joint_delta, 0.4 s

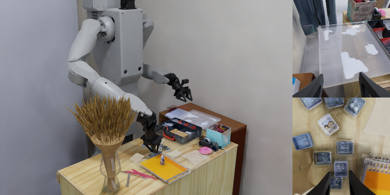R joints -62 -44 88 65 -8 -7 62, 646 -271 34, -4 26 -97, 99 15 0, 25. L joints -36 11 4 -126 9 26 6, 410 249 123, 89 -13 -44, -14 -99 1, 51. Torso joints -85. Base. Camera 1763 -1297 884, -71 62 -34, 66 75 0

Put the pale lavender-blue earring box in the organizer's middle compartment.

R505508501485501508493502 L500500500500500500500499 B500500500
